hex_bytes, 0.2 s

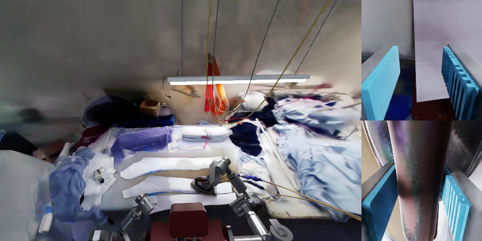R 201 1151 518, -25 97 6, -9 3 -100, 31. L -230 1198 369, -2 98 21, 99 -1 14, 31. Camera 1249, 0 71 70, 100 0 0

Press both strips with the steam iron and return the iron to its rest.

83B7D389080A802805FFF800800800800800800920
